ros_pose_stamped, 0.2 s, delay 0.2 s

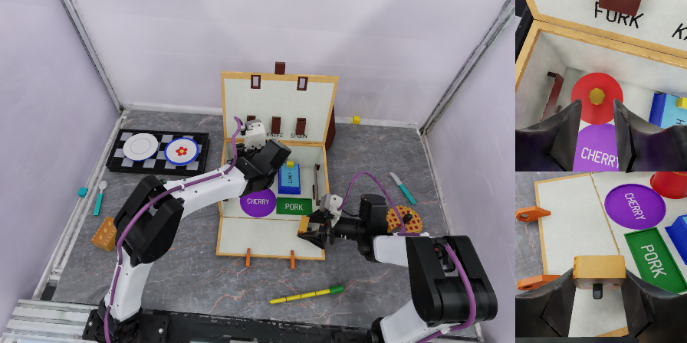R 287 -124 70, 21 94 -25, 98 -22 1, 49. L 462 43 119, 83 26 -50, 31 -95 1, 35. Camera -83 -12 884, 55 3 -83, 8 -100 2
right_pose: {position: {x: 0.2867, y: -0.1240, z: 0.0701}, orientation: {x: -0.616, y: -0.498, z: -0.480, w: 0.378}}
right_gripper: {position: 0.0489}
left_pose: {position: {x: 0.4622, y: 0.0432, z: 0.1187}, orientation: {x: -0.855, y: -0.138, z: -0.494, w: 0.071}}
left_gripper: {position: 0.0352}

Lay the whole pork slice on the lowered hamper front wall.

right_pose: {position: {x: 0.2867, y: -0.1249, z: 0.0590}, orientation: {x: -0.619, y: -0.496, z: -0.477, w: 0.378}}
right_gripper: {position: 0.0061}
left_pose: {position: {x: 0.4622, y: 0.0433, z: 0.1186}, orientation: {x: -0.855, y: -0.138, z: -0.495, w: 0.071}}
left_gripper: {position: 0.0355}
